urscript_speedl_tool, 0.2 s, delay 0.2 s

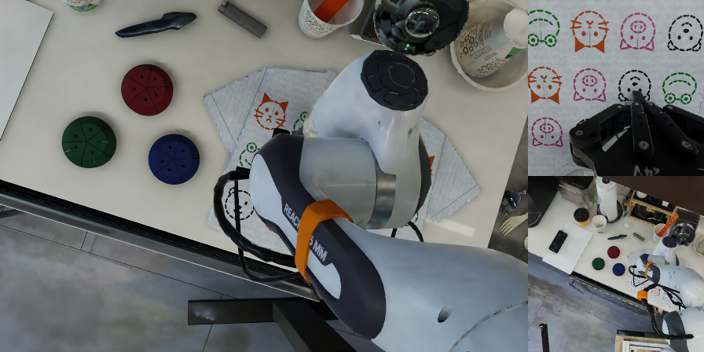R 179 813 28, -6 98 -21, -95 1 31, 2. Camera 1010, 15 99 1, 99 -15 0

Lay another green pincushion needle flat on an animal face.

speedl(in_tool([0.002, 0.000, 0.002, 0.00, 0.00, 0.00]), a=5)
rq_move(255)
